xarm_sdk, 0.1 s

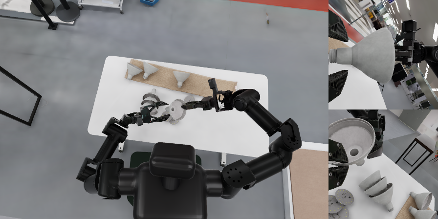R 402 -81 238, 2 88 -48, 60 -40 -70, 5. L 391 -2 214, 29 -95 -9, -85 -21 -48, 55. Camera 13 33 1354, 31 -1 -95, 2 -100 1
right.set_servo_cartesian([401.7, -81.4, 238.5, -124.7, -32.0, 19.0])
right.set_gripper_position(46)
left.set_servo_cartesian([390.9, -1.7, 213.7, -100.9, -60.4, -153.5])
left.set_gripper_position(491)

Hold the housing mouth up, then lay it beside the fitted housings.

right.set_servo_cartesian([401.8, -81.5, 238.3, -124.6, -32.0, 19.1])
right.set_gripper_position(0)
left.set_servo_cartesian([393.1, -8.6, 213.6, -101.0, -60.3, -153.4])
left.set_gripper_position(125)
